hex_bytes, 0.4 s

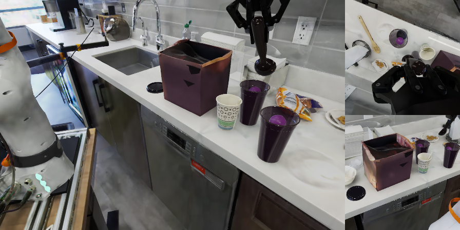R 204 130 519, 25 97 4, -84 20 51, 27. Camera 478, -2 55 83, 100 4 0

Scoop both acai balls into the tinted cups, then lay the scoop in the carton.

584B4770E72F534807FEE
